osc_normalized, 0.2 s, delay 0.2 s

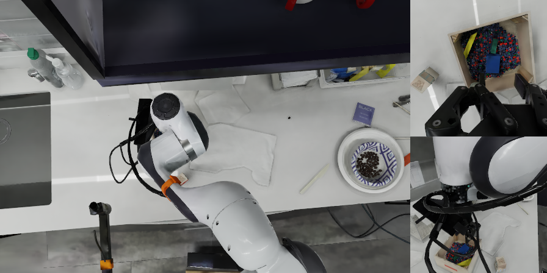R 571 326 100, 1 0 -100, 100 -6 1, 50. Camera 346 223 1296, 18 1 -98, 4 -100 0

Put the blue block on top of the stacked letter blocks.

[-0.003, -0.002, -0.003, 0.000, 0.000, 0.000, -0.15]
